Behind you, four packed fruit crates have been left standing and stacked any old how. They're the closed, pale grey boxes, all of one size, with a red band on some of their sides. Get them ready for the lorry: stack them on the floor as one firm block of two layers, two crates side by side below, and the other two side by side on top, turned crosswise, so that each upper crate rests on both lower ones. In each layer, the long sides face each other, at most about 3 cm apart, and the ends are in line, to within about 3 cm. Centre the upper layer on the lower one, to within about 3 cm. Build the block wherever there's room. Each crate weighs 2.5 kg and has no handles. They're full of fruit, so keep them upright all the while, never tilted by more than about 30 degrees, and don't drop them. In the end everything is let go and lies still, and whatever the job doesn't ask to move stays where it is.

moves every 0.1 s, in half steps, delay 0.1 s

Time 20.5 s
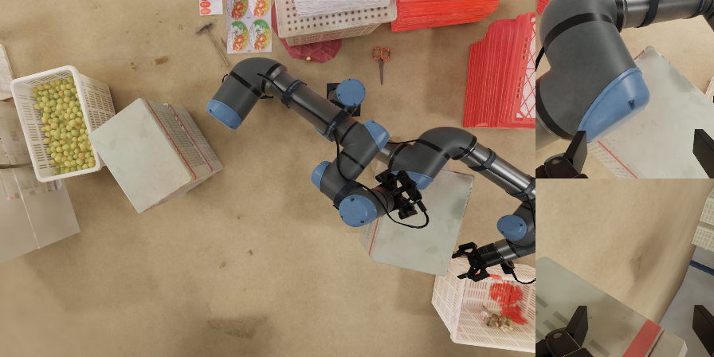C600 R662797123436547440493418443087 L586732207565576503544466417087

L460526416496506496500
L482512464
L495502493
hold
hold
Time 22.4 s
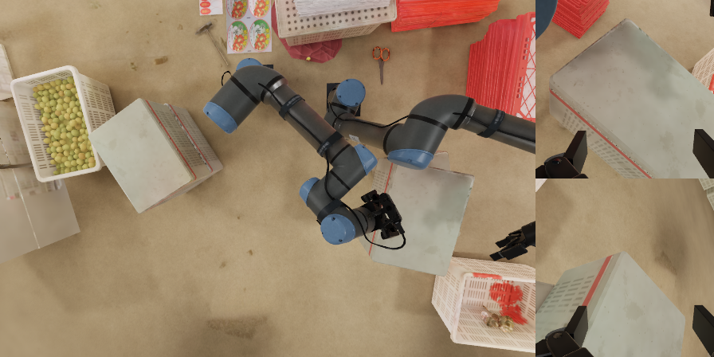C600 R669748163454560434430430485087 L581735197566575500542463417087

R477396597483520454500
R475416581488518461500
R479436561491514471500
R484458538494510481500
R492478519497504490500
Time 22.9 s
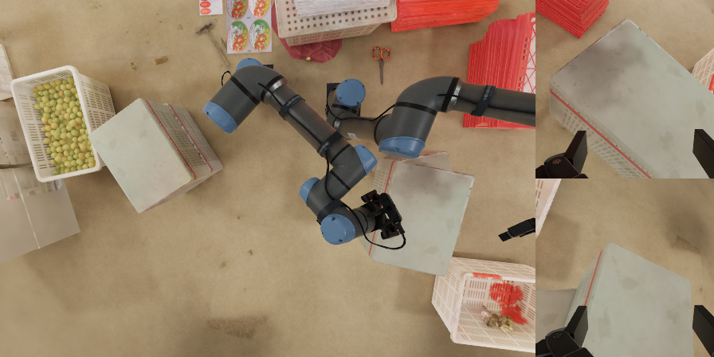C600 R664731179463564433413451501087 L581735197566575500542463417087

R495492507
R496494502
R498496500
R498496500
R498496500
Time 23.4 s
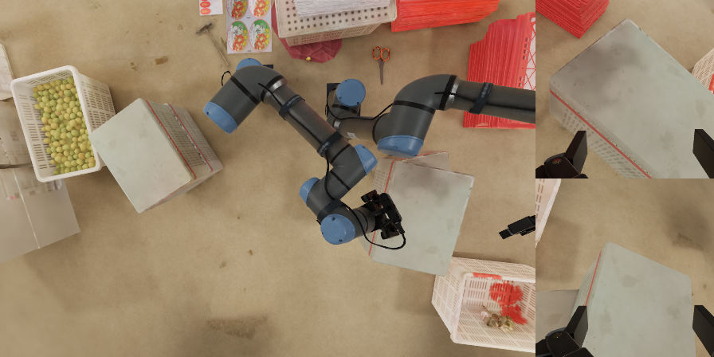C600 R664730180464565433412453502087 L581735197566575500542463417087

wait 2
R500502502500502498500
R501516508503508494500
R504536518505516487500
R505558526508524481500
R508574533509532477500
R509584543513540474500
R510590551515548472500
